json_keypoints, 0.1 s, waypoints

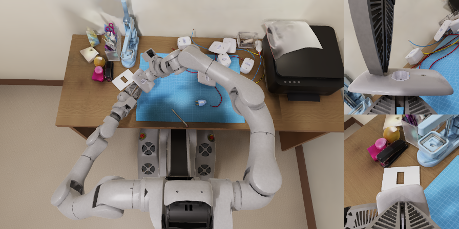R 587 201 165, 25 52 -82, 71 -67 -21, 4. L 584 208 106, 88 -44 -16, -45 -68 -57, 12. Camera -15 55 1252, 34 -1 -94, 1 -100 2
{"right": {"points": [556.6, 138.5, 263.0, 578.3, 209.0, 167.6, 595.6, 192.5, 162.5]}, "left": {"points": [478.1, 261.6, 125.4, 576.8, 197.5, 97.2, 591.0, 219.2, 115.4]}}

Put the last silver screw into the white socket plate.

{"right": {"points": [557.1, 138.3, 261.5, 579.5, 208.2, 166.0, 594.9, 192.8, 160.9]}, "left": {"points": [478.2, 259.8, 125.3, 579.4, 199.5, 100.5, 588.4, 213.1, 112.0]}}
